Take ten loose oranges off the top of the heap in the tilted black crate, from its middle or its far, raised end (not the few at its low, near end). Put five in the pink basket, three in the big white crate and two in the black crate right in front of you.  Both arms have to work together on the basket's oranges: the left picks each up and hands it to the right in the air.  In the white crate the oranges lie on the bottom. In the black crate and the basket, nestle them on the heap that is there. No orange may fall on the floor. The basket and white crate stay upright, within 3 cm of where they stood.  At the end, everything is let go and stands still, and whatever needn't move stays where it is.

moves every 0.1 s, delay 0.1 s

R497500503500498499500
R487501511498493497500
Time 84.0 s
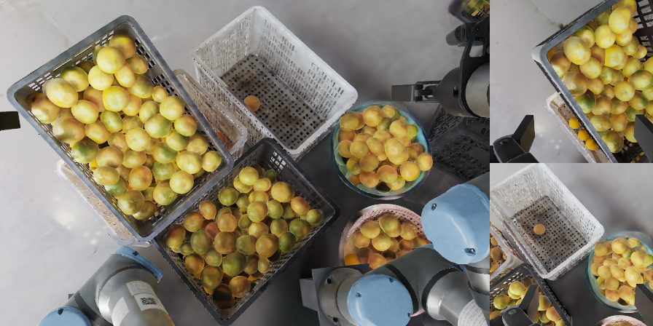C572 R586645331495587548599499511087 L399647310497589546600499509088

R471503523496486493500
R453506536494479489500
R436511544492472486500
R420517550491466483500
R404526550490461482500
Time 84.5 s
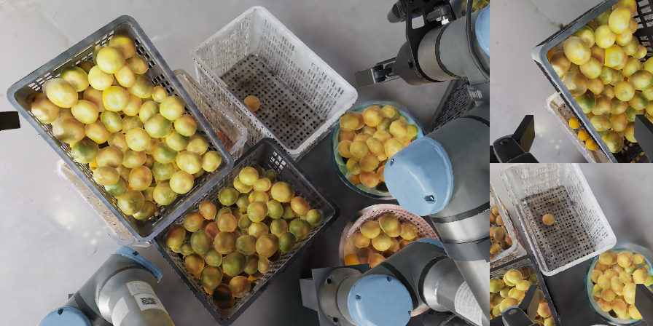C572 R564648346496592538589486543087 L399647310497589546600499509088

R390537548490457480500
R380548541489455480500
R373557532489453480500
R370566520489453481500
R371574508489454481500
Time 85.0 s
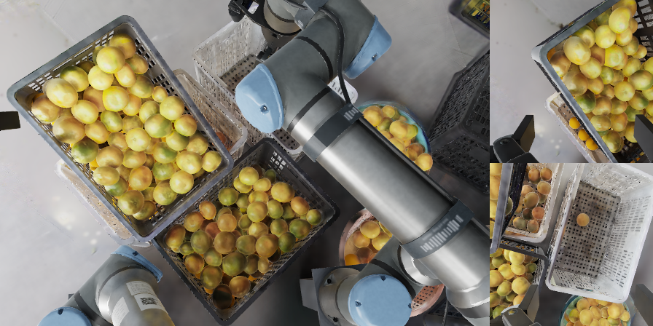C572 R511670364504598522533478592087 L399647310497589546600499509088

R379578496490457482500
R390578487490460484500
R406574481491465486500
R424565479492471488500
R445551481495478491500
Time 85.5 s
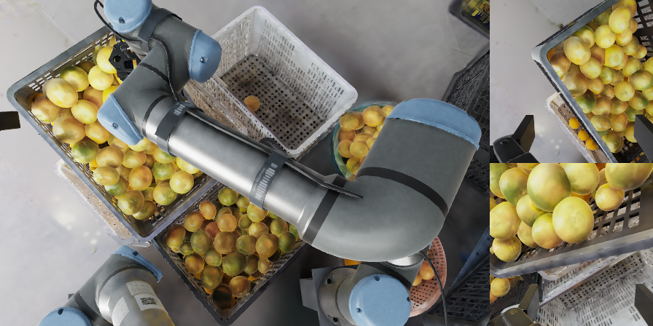C572 R464703358518598513471492595087 L399647310497589546600499509088

R467532488497486495500
R486515495499494498500
R496503499
R499500500
hold
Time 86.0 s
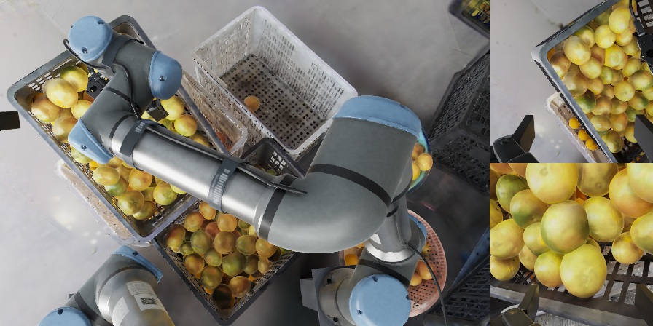C572 R455712355520597513460496592087 L399647310497589546600499509088

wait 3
R501506501
R502511502
R503515503
R504515504
R505515504
R505515503
R504515503
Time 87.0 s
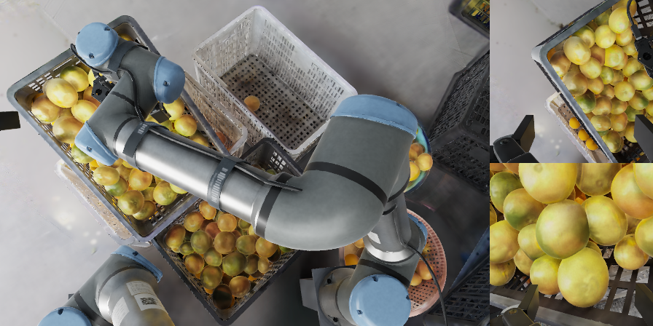C572 R457718357520597513460496592087 L399647310497589546600499509088

R504515503
R504515503
R504515502
R504515502
R504515502
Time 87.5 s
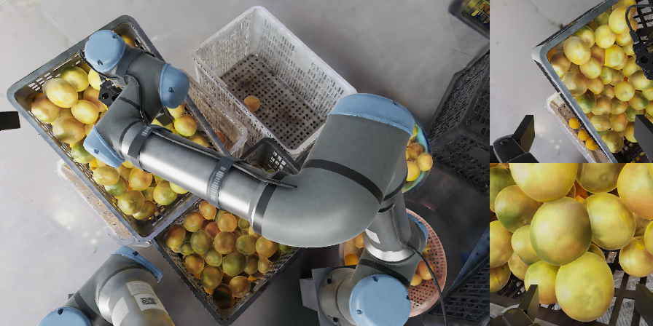C572 R458724358520597513460496592087 L399647310497589546600499509088

R504514502
R503513502
R503511502
R503509502
R502506501
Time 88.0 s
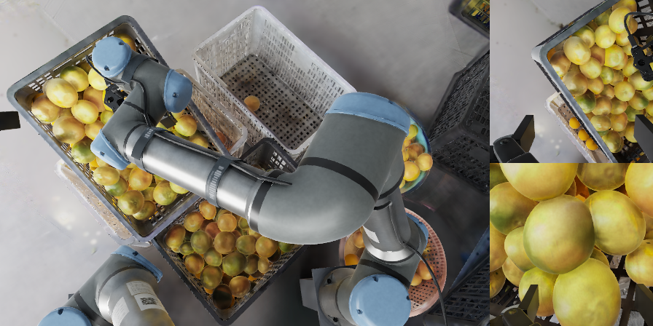C572 R459729358520597513460496592087 L399647310497589546600499509088

R502504501
R501503500500500500460
R501502500500500500460
R501502500500500500460
R501501500500500499460
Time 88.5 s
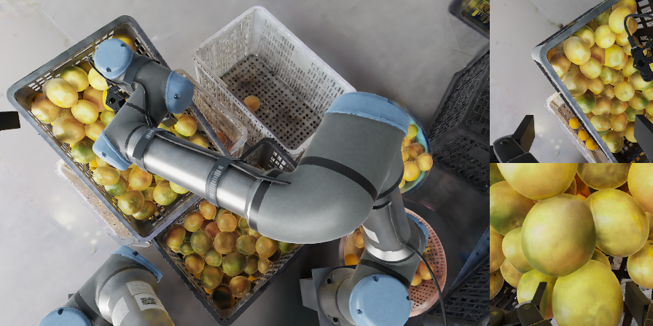C572 R459730359520597513460496592061 L399647310497589546600499509088

R501502500499500499460
R501502500499500499460
R501502500499500500460
R501501500500500500460
R500496499
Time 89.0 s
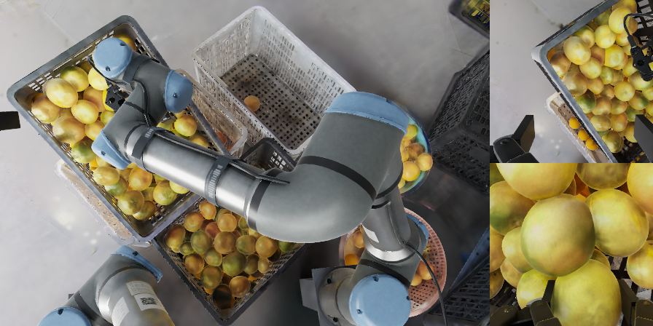C572 R459730358521597512460497592059 L399647310497589546600499509088

R499490498
R498484497
R496481498
R495480498
R495480498
R495480498
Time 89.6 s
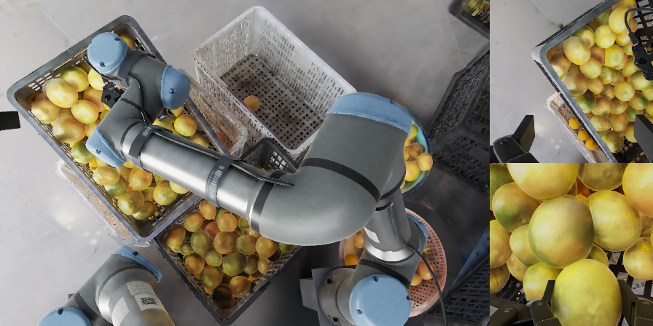C572 R458723357521597512460497592059 L399647310497589546600499509088

R496481498
R496481498
R496481498
R497486499
R498492500
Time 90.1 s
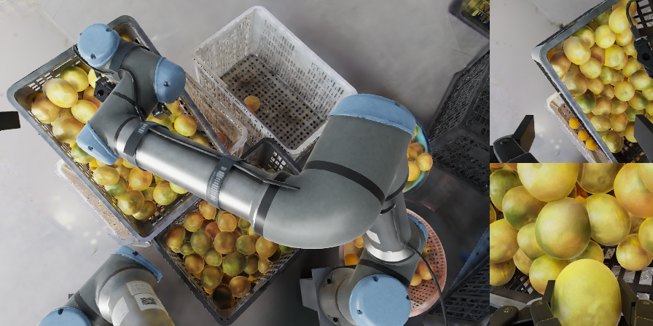C572 R457717357521597512460497592059 L399647310497589546600499509088

R499496500
R499496500
R499497500
R499497500
R499497500
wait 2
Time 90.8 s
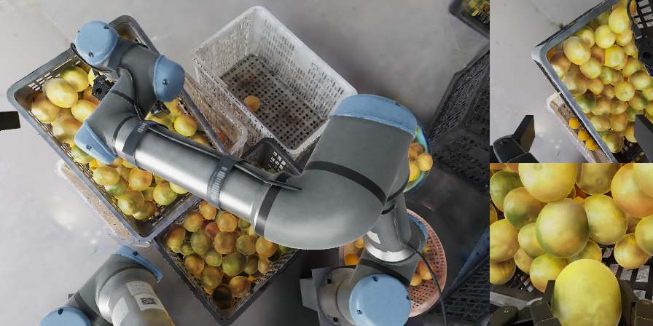C572 R457716357521597512460497592059 L399647310497589546600499509088

hold
hold
R499456504500503506490
R506357506501510520490
R507366506501510519490
R528322497502512525490
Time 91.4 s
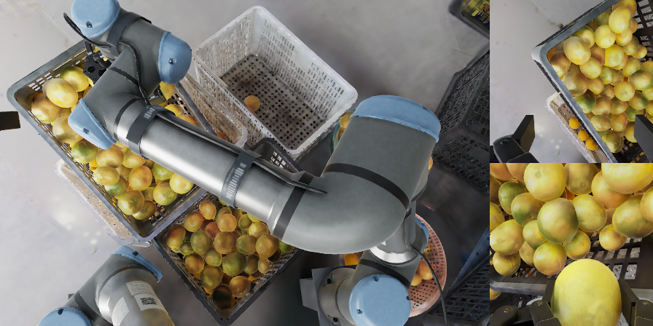C572 R458679358504599513469489595059 L399647310497589546600499509088

R534361488501509519490
R531377490501507517490
R511467495500502504490
R500503501
R500503501
